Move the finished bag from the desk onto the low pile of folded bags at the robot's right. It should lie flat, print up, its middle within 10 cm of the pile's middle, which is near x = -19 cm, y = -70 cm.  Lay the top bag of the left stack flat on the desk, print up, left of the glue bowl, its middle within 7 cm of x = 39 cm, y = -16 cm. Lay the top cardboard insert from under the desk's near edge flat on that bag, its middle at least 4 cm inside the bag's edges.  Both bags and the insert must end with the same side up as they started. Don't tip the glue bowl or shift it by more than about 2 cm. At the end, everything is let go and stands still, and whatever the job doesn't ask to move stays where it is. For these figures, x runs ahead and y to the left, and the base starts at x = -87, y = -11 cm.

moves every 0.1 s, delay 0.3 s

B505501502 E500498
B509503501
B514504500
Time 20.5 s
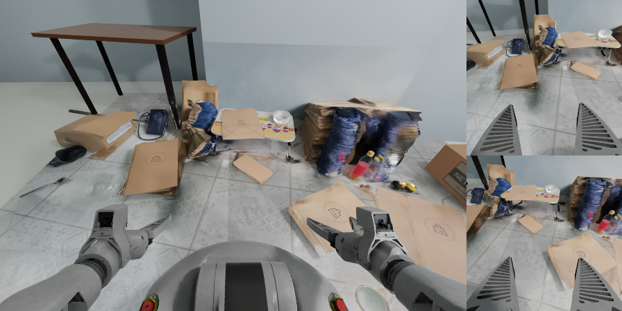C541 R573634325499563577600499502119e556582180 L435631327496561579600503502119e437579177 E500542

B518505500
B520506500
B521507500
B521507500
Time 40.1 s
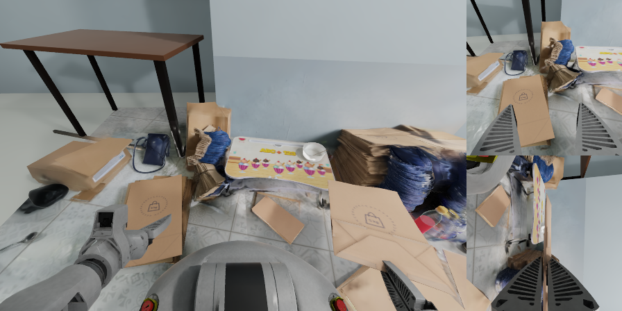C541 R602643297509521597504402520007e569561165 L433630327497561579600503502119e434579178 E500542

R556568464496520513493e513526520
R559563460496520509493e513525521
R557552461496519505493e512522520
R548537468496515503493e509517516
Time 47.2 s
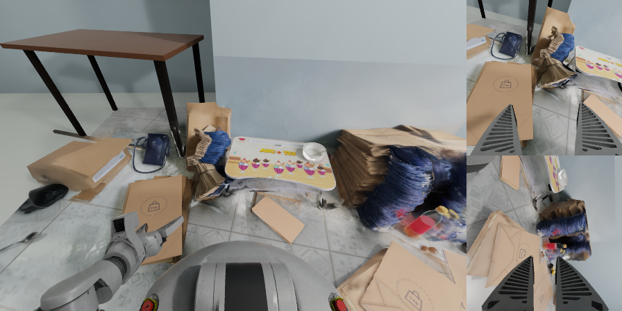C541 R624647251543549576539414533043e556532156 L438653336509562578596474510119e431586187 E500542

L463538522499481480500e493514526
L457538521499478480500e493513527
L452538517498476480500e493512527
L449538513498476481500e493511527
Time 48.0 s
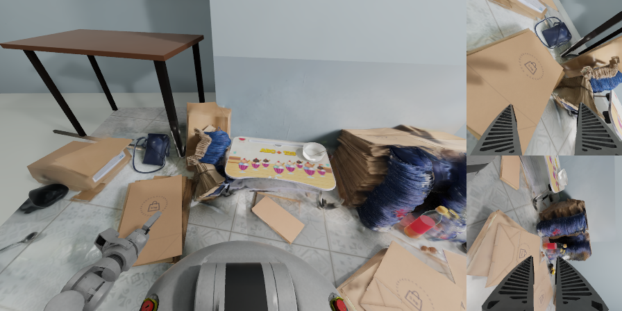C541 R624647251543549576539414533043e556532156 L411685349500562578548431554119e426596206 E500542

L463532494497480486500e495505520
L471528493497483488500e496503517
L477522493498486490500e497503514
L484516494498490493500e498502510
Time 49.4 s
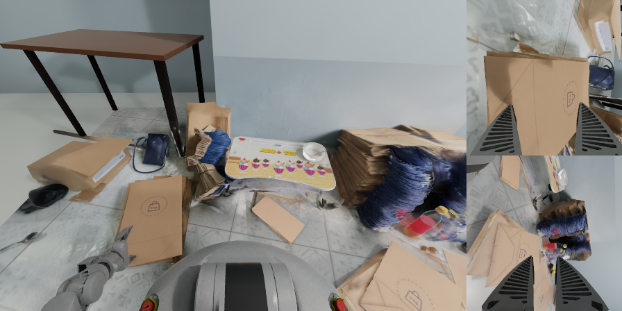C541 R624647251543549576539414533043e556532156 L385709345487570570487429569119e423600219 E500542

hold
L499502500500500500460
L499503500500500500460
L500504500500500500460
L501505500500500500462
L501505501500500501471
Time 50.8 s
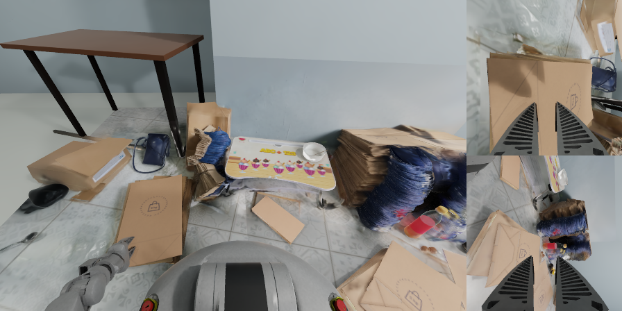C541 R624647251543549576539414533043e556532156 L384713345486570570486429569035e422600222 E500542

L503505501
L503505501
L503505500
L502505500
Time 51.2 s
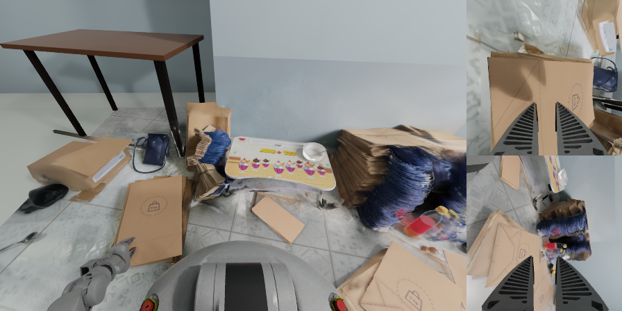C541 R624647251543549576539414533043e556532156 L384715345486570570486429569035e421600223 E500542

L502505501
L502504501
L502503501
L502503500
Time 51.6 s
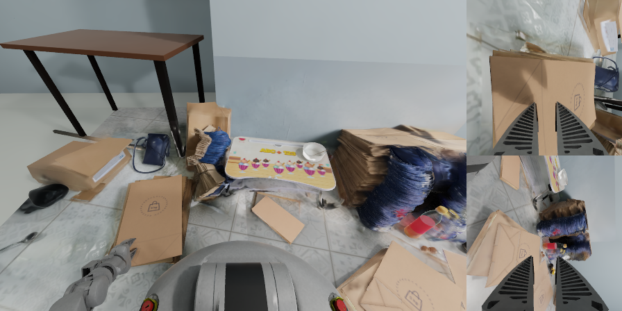C541 R624647251543549576539414533043e556532156 L385717345487570570486429569035e421600224 E500542

L502503501
L501503501
L501503501
L502503500
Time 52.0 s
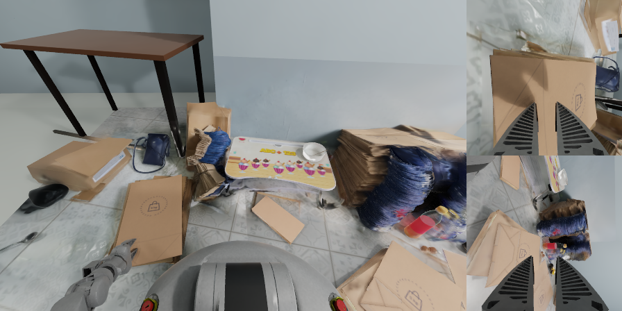C541 R624647251543549576539414533043e556532156 L385718345487570570486429569035e421600225 E500542

L502503500
L501503500
L501503501
L502503501
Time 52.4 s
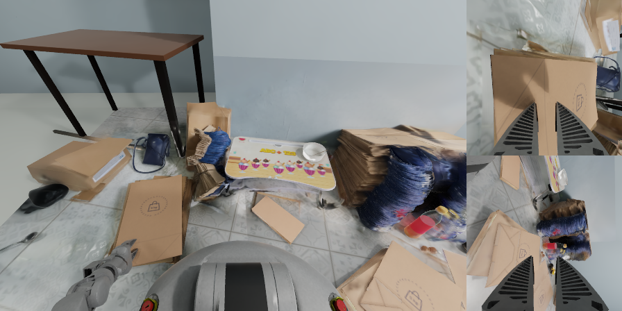C541 R624647251543549576539414533043e556532156 L385719345487570570486429569035e420600226 E500542

L502503500
L502503500
L500500500
hold
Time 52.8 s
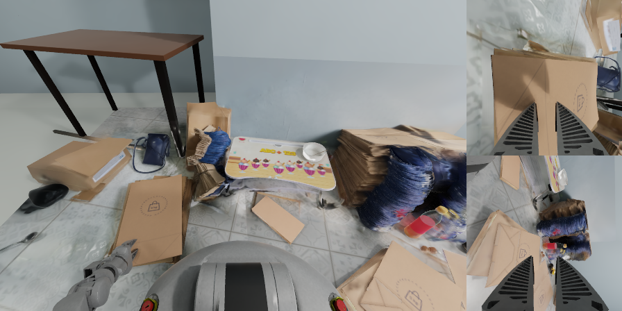C541 R624647251543549576539414533043e556532156 L385720345487570570486429569035e420600227 E500542

hold
hold
L502502498
L502503497
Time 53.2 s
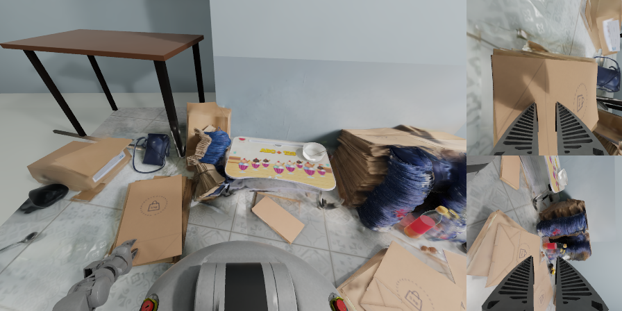C541 R624647251543549576539414533043e556532156 L384720345487570570487429569035e420600227 E500542

L502503495
L502504492
L504504488
L505504484
L505504487
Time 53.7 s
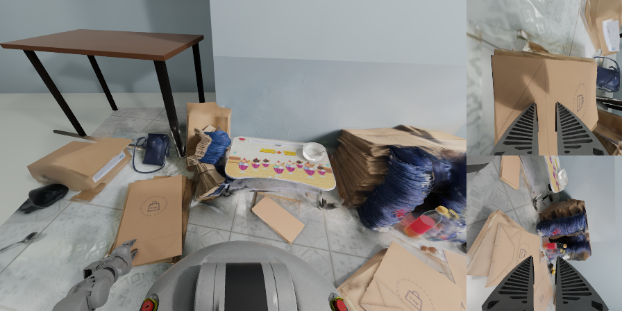C541 R624647251543549576539414533043e556532156 L384720345486570570487428569035e420600227 E500542

L505504486
L506504484
L506505486
L506505487
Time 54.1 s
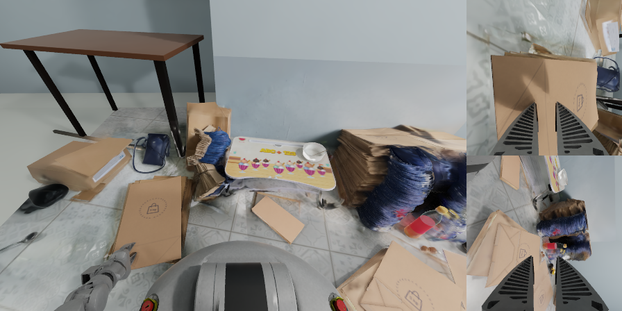C541 R624647251543549576539414533043e556532156 L384720341486570570487428569035e420600224 E500542

L507504486
L507504485
L507505486
L507504487
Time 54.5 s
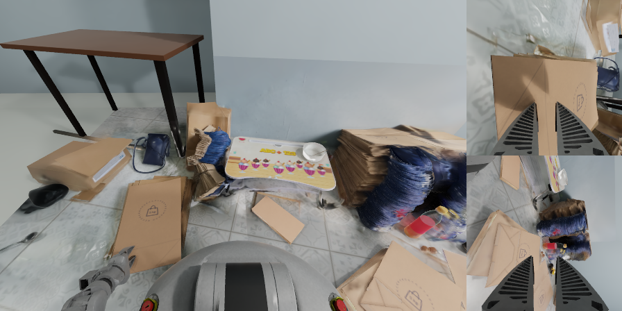C541 R624647251543549576539414533043e556532156 L385720337486569571487428568035e421600221 E500542

L507504488
L507505488
L506504491
L506500492
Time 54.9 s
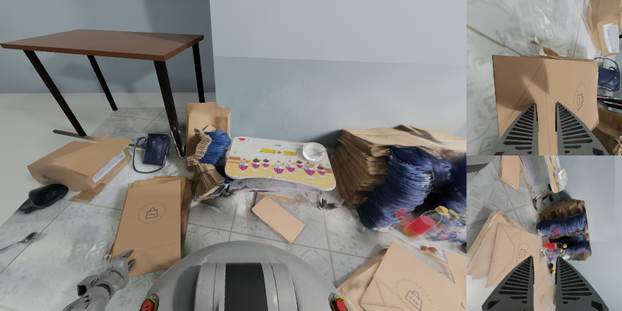C541 R624647251543549576539414533043e556532156 L386720333486570570487428568035e422599217 E500542

L506495492
L505491490
L505488490
L504493493
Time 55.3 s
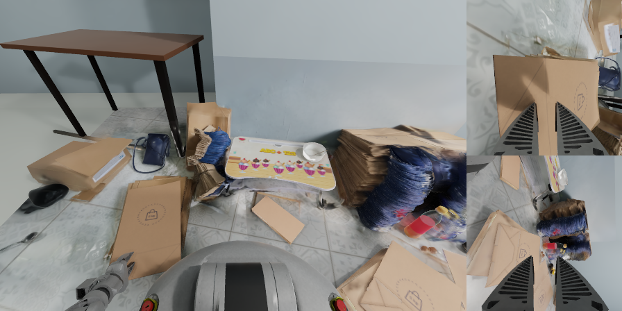C541 R624647251543549576539414533043e556532156 L386720330486570570487429569035e423599215 E500542

L504498496
L503500499
L503501500
L503500500
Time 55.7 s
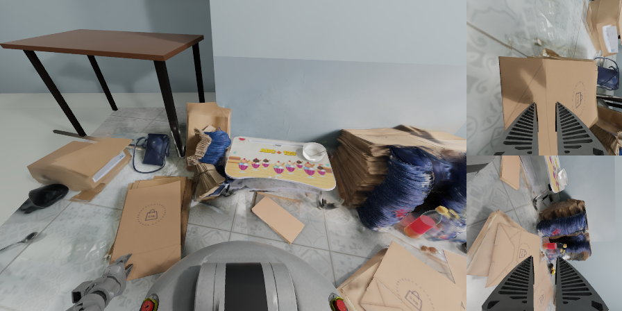C541 R624647251543549576539414533043e556532156 L387716328486570570487429569035e424598210 E500542

L503500500
hold
hold
hold
hold
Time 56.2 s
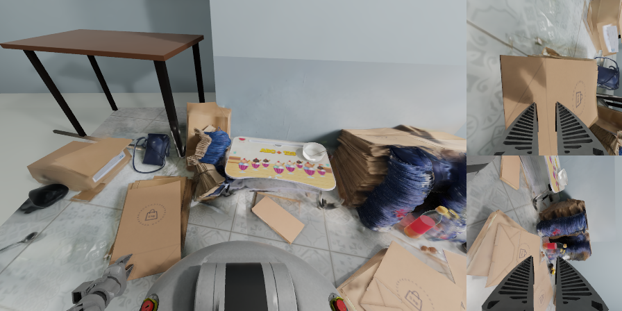C541 R624647251543549576539414533043e556532156 L388716327487570570487429569035e425598209 E500542

L500500494501499500507
L501501488502499500507
L501501485503500500500
L501502483
L501503484501500500500
L501502485502499501500
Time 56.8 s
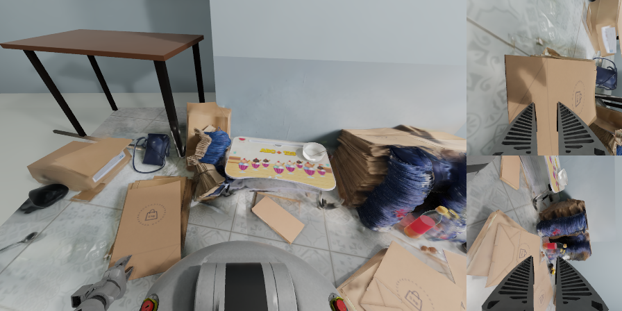C541 R624647251543549576539414533043e556532156 L388716325486569571487427567040e425597208 E500542

L502502484
L501503482501500501500
L500502483502500501500
L500503484
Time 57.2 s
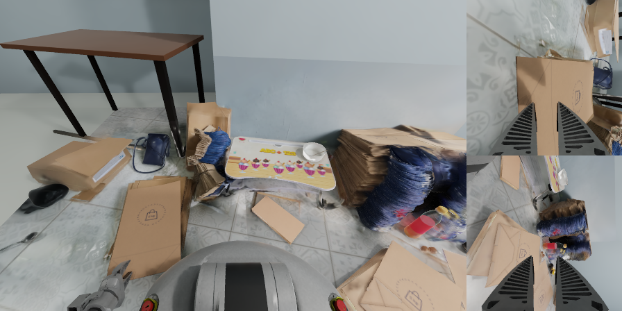C541 R624647251543549576539414533043e556532156 L389716320486566573486425565041e426596204 E500542

L502506485505500501507
L502507486509500502507
L502514490505500501500
L500516499
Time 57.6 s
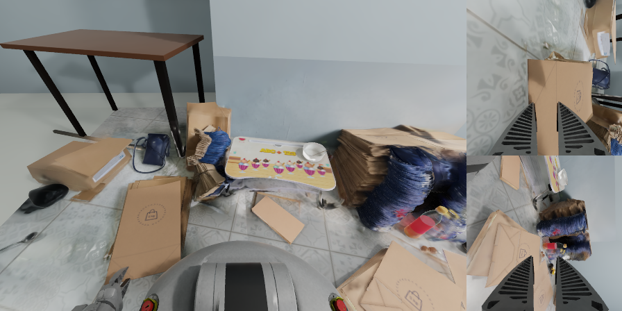C541 R624647251543549576539414533043e556532156 L389716314485563576487423562042e426595202 E500542

L499515504
L498514504
L498510503
L497509506
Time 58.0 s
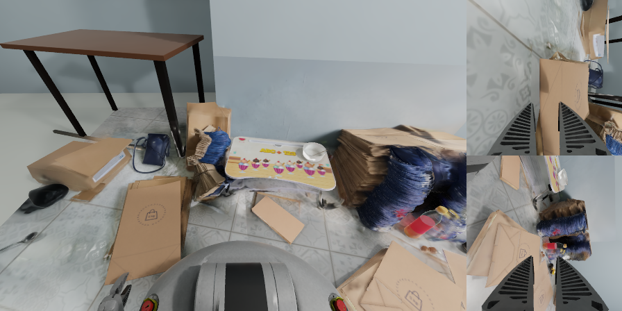C541 R624647251543549576539414533043e556532156 L390721311485558580487419557046e424596206 E500542

L496510509
L495506514
L495501517
L495499516
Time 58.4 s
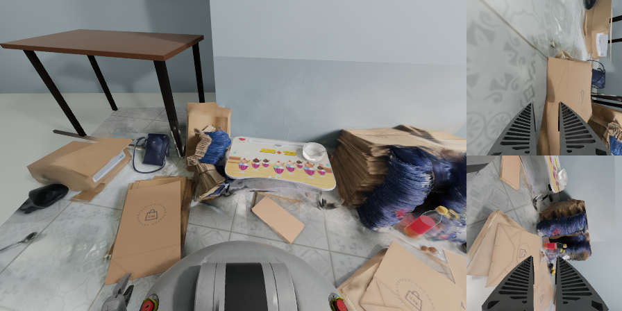C541 R624647251543549576539414533043e556532156 L390726312485558580487419557046e422598212 E500542

L496500511
L497500509
L498497505
L498492502
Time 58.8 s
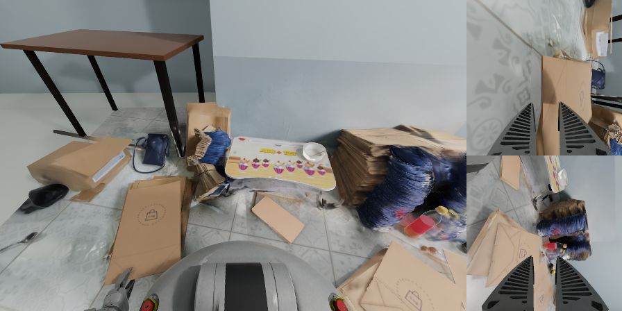C541 R624647251543549576539414533043e556532156 L389726317485558580487419556046e421599217 E500542

L498478500505500502500
L499467499510500503500
L499459499513500503500
L499453501514500503500
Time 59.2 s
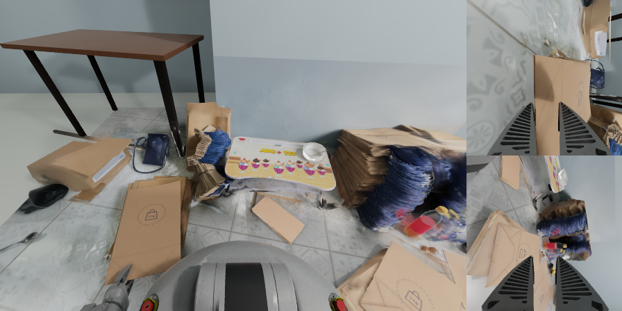C541 R624647251543549576539414533043e556532156 L388723320484557581488418556047e421598215 E500542

L499453502514500503500
L500455503513500502500
L500467503510500502492
L500477502508500502492
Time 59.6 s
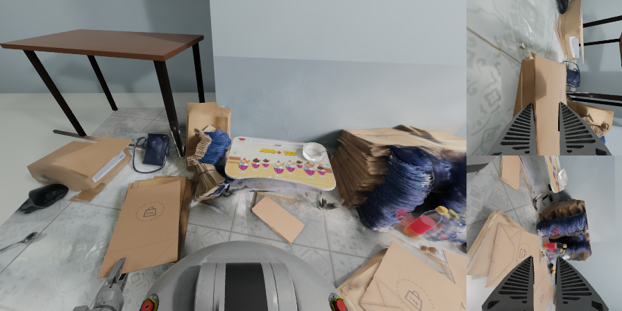C541 R624647251543549576539414533043e556532156 L387706321482540590492408539047e424596208 E500542

L501493499505500501482
L501506495502500501487
L501506498501500501487
L499501501500500501494
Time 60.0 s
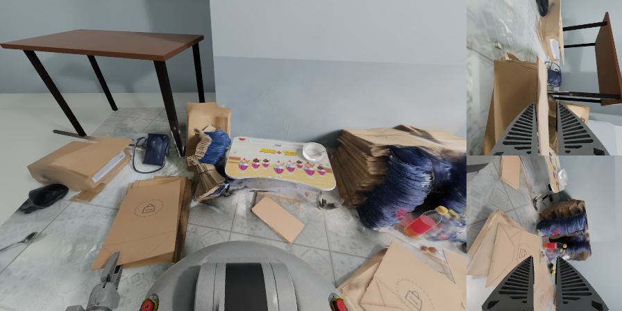C541 R624647251543549576539414533043e556532156 L387693322481527594494404526034e425595204 E500542

L499499502500501501480
L500499501500501501483
hold
hold
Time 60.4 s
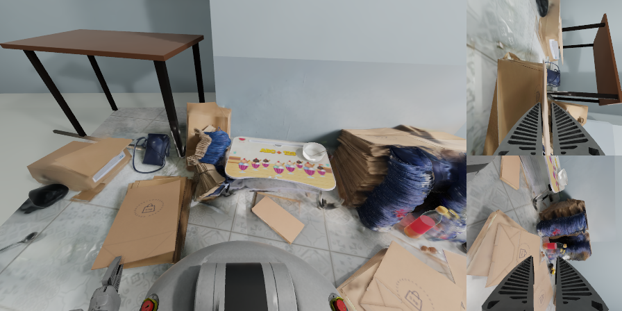C541 R624647251543549576539414533043e556532156 L388695321481525595494403525010e424596206 E500541

hold
L500476500
L499453500
L500441496
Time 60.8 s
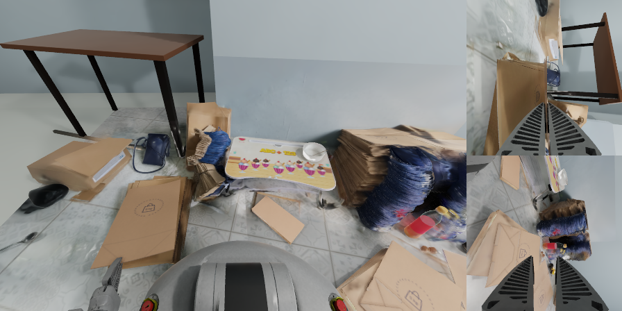C541 R624647251543549576539414533043e556532156 L388695321481526595494403525004e424595205 E500541

L503442495
L503442496
L503442496
L503442497
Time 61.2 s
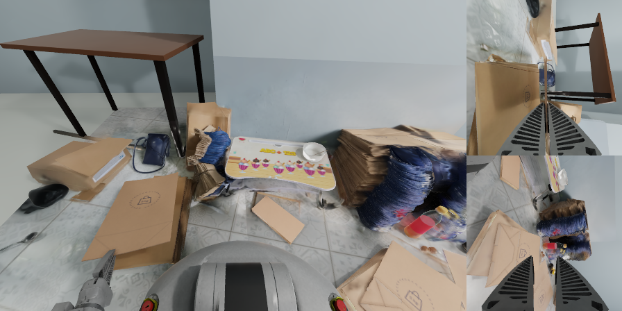C541 R624647251543549576539414533043e556532156 L387677322481525595495403525004e429590192 E500542

L502441497
L502465498
L502489498
L502501499
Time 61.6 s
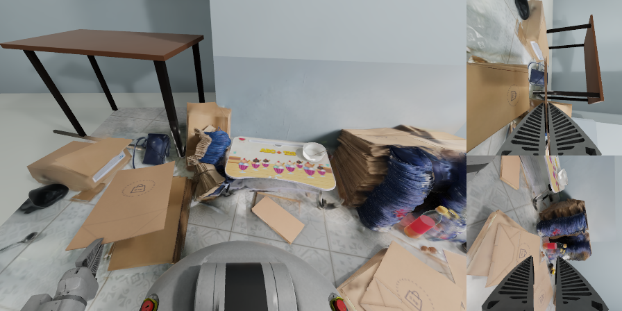C541 R624647251543549576539414533043e556532156 L387653322481525595495403525004e435581180 E500542

hold
hold
hold
hold
hold
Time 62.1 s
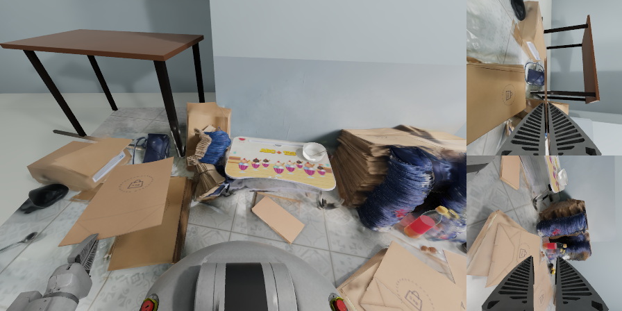C541 R624647251543549576539414533043e556532156 L387647321481525595495403525004e436578176 E500541

hold
L494480503502499500497e500495496
L488443508504499501497e498486489
L489434509504499502497e497483487
L495464504502500502497e498490493
L497491500
L498500500
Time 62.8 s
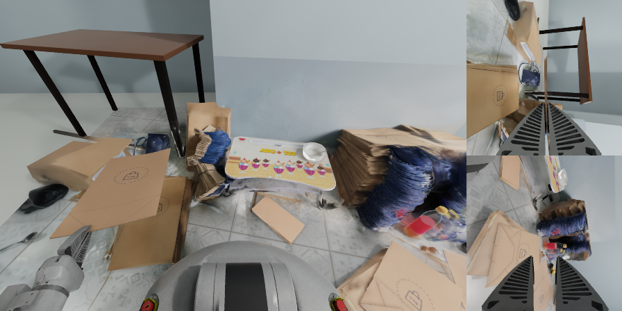C541 R624647251543549576539414533043e556532156 L385634323481522596494402521004e436575174 E500542

hold
hold
hold
L503500505501500500497e500503503
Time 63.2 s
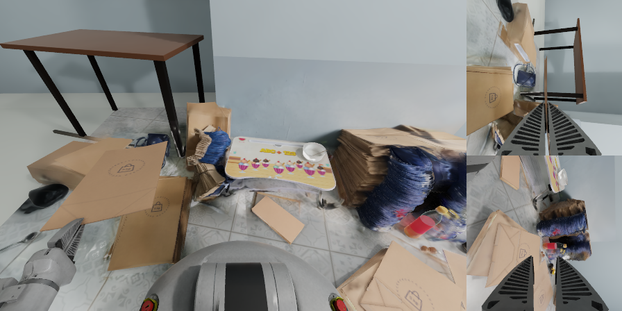C541 R624647251543549576539414533043e556532156 L384628324480521596495402520004e436574173 E500541

L512499518504501497497e497511509
L524495538507503494497e492520519
L536490556510505491497e488529530
L549484571512507489497e485535540
L562477582513509488497e482539552
L574468588513512489497e481538562
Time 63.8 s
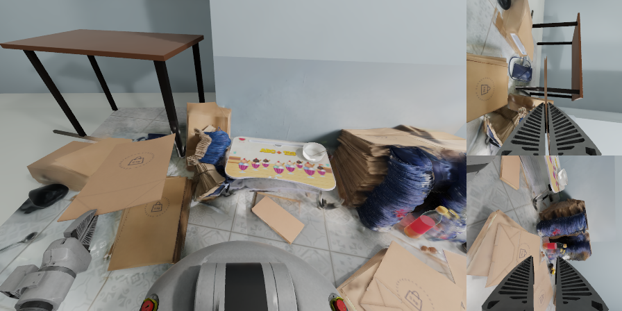C541 R624647251543549576539414533043e556532156 L393627334486516598490402514004e434579178 E500541

L584461590513514490497e480535571
L593454588512516491497e479529580
L597450581511517494497e480521585
L598450572509517497497e481511588
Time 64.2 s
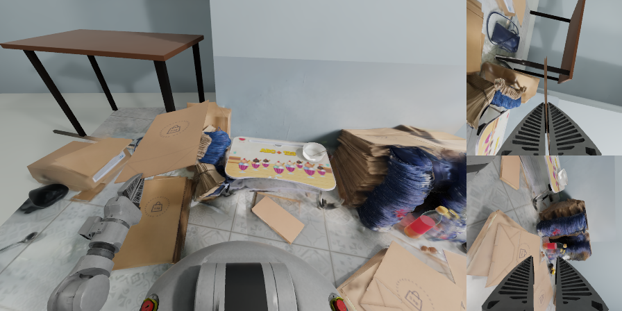C541 R624647251543549576539414533043e556532156 L423618366503500600473404501004e427593199 E500541

L595454562507516501497e481501589
L585461553506515505497e482491586
L572469546505513509497e483483581
L557478541505511511497e485476575
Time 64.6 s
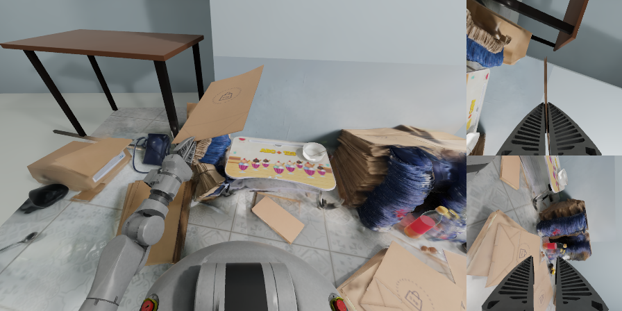C541 R624647251543549576539414533043e556532156 L466601395528486595464407497004e420600231 E500541

L540486537504508513497e486471566
L524491535503505514497e487468557
L510494534503502514497e488468547
L498497532503500513497e490470538
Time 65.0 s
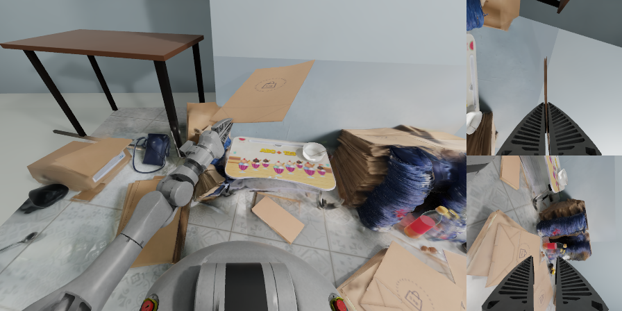C541 R624647251543549576539414533043e556532156 L498593410548486587474403499004e414594261 E500541

L491497528502499511497e492474529
L488497522502499508497e493480520
L490498515501499505497e496487512
L493498508e498494505
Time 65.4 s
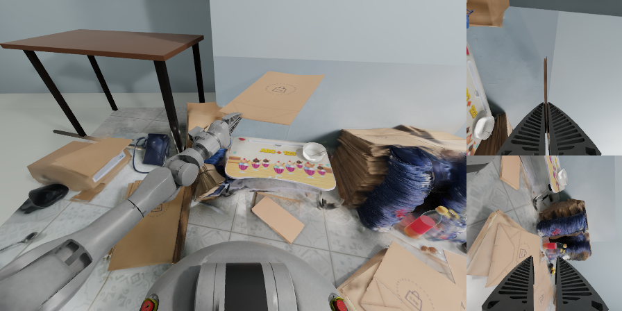C541 R624647251543549576539414533043e556532156 L505594421554494584492400498004e410583279 E500541

L496498503
L497501502
L498500502
L498500502
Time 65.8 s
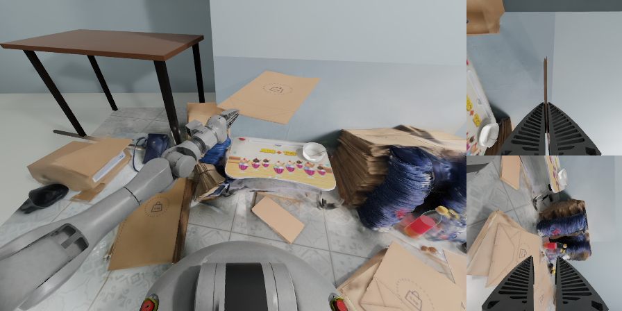C541 R624647251543549576539414533043e556532156 L503593425554496584498400496004e409578283 E500541

L498500501
hold
L500516503498497499497e507505501
L504557507493492499497e524515503
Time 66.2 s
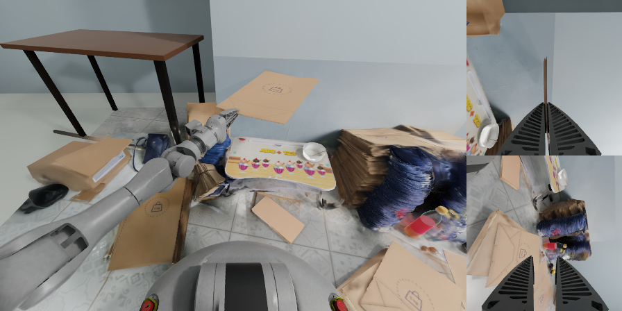C541 R624647251543549576539414533043e556532156 L502593425554496584498400496003e409578283 E500541

L513602504487488501497e545525505
L521626493484485504497e560528504
L529624477486486507494e565524501
L530599468489490508493e559518498
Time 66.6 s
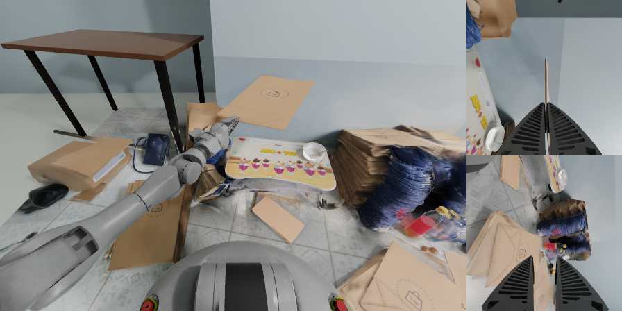C541 R624647251543549576539414533043e556532156 L503608427548501588498400503005e415581284 E500541

L522557476494494506500e539510497
L511519490499498503500e518504499
L504504497
hold
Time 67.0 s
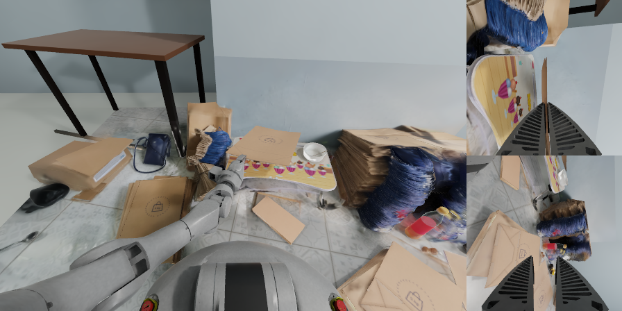C541 R624647251543549576539414533043e556532156 L513652418532521592506402520004e436590285 E500541

hold
hold
hold
hold
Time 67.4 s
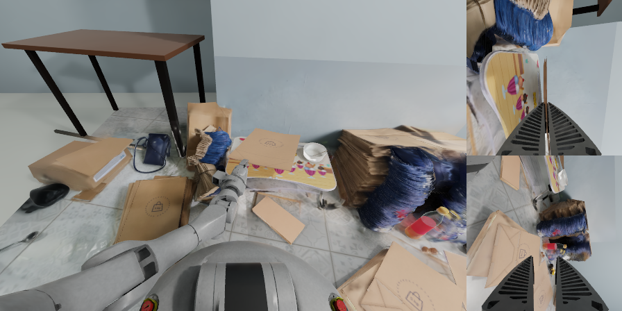C541 R624647251543549576539414533043e556532156 L514655417530522593507402521003e440590285 E500541

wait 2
L500506500
L500512500
L502514500
L503509500
L503510499498500499519
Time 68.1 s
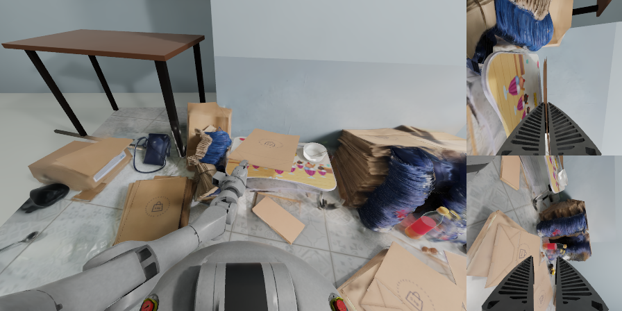C541 R624647251543549576539414533043e556532156 L514657417530522593508402520003e441591285 E500541

L503512499498500500519
L502513500496501501528
L502514500495501501516
L502513500495500501508
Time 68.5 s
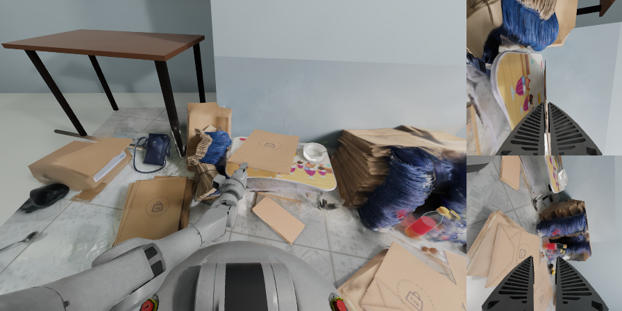C541 R624647251543549576539414533043e556532156 L514662416530523593508403521013e445590286 E500541

L502515499493500501511
L502515500492500502510
L501513501492500502506
L501512502492500502500
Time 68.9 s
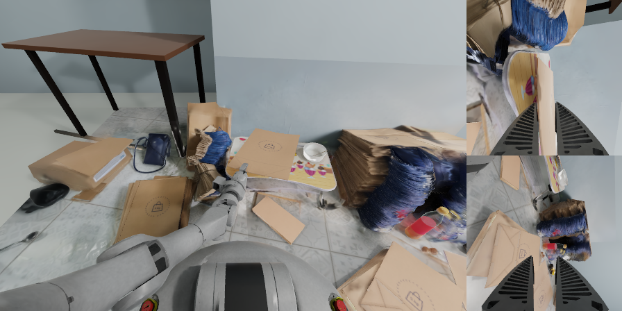C541 R624647251543549576539414533043e556532156 L514667416529530591510404528036e446589287 E500541

L499506496496500501500
L497500491
L494502486
L494503484
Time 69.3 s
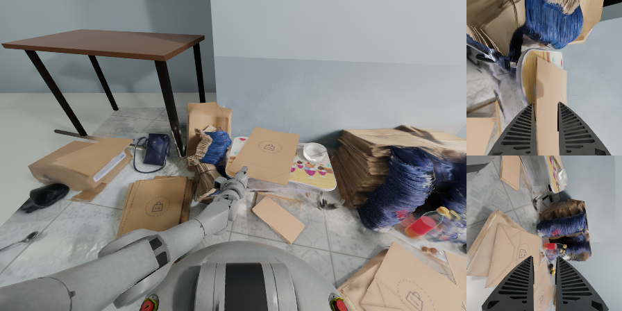C541 R624647251543549576539414533043e556532156 L514673416529540587512408538043e446588288 E500541

L494503484
L494503484
L492488480
L491473475
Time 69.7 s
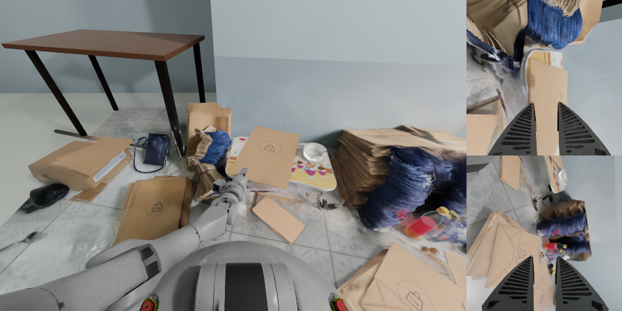C541 R624647251543549576539414533043e556532156 L513672411529539587512408538043e441591284 E500541

L488462470
L486459468
L486458468
L486457468
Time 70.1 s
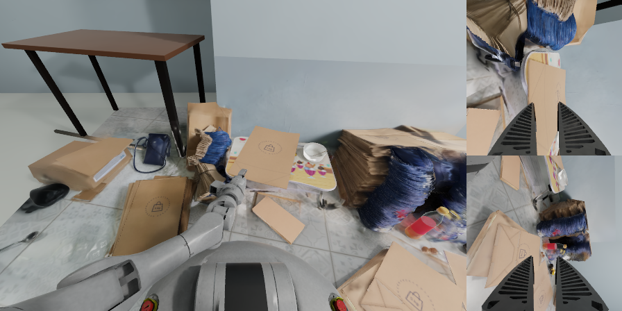C541 R624647251543549576539414533043e556532156 L511665403529540587512408538043e431593277 E500541

L487457469
L487457469
L492475481
L496494493
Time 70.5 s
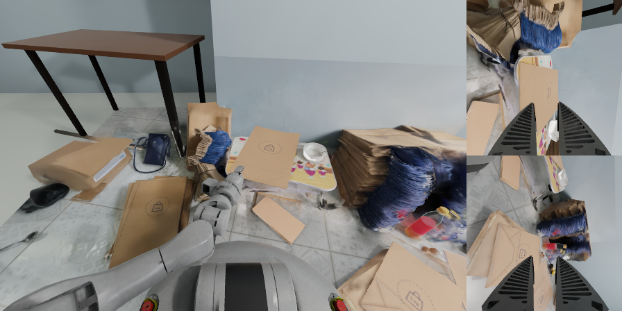C541 R624647251543549576539414533043e556532156 L507647390529540587513408538043e418593269 E500541

L498502498
hold
hold
hold
